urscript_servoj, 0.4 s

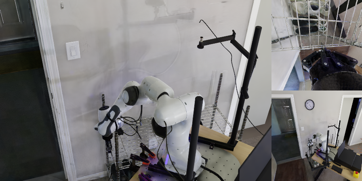R joints -25 96 14 -65 -23 149 -56, 544 -109 -343, -14 11 -98, -78 61 18, 6. Camera -508 1083 1397, 45 -65 -61, -82 -57 0
servoj([-0.4419, 1.6730, 0.2516, -1.1341, -0.3993, 2.6025, -0.9799])
rq_move(238)

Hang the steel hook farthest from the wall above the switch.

servoj([-0.3357, 1.3783, 0.1730, -1.4329, -0.4524, 2.6334, -0.7640])
rq_move(255)
